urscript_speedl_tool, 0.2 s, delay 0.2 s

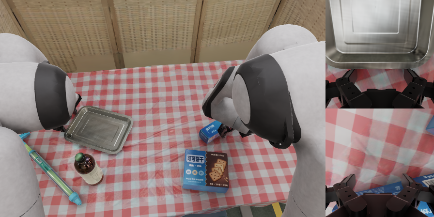R 291 813 465, 0 100 5, -94 2 -35, 85. L -397 823 521, 1 100 -1, -30 -1 -95, 85. Camera 837, 0 81 58, 100 -1 0

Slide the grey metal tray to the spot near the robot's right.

speedl(in_tool([0.015, 0.001, -0.024, -0.01, 0.00, 0.00]), a=5) # right
rq_move(0) # right
speedl(in_tool([0.099, 0.014, 0.000, -0.01, -0.02, -0.11]), a=5) # left
rq_move(1) # left
